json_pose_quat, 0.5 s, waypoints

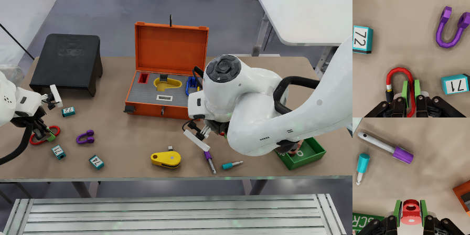R 385 -154 60, 29 -17 -94, 70 71 8, 30. L 406 400 15, 15 -21 -97, -82 -57 0, 7. Camera -135 12 713, 66 -3 -75, -2 -100 2
{"right": {"position": [0.385, -0.154, 0.060], "rotation": [0.167, 0.381, 0.909, -0.024], "gripper": 0.030}, "left": {"position": [0.406, 0.400, 0.015], "rotation": [0.061, 0.878, -0.460, 0.116], "gripper": 0.007}}

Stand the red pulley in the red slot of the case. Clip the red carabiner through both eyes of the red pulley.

{"right": {"position": [0.426, -0.113, 0.115], "rotation": [0.097, 0.468, 0.870, 0.124], "gripper": 0.000}, "left": {"gripper": 0.000}}
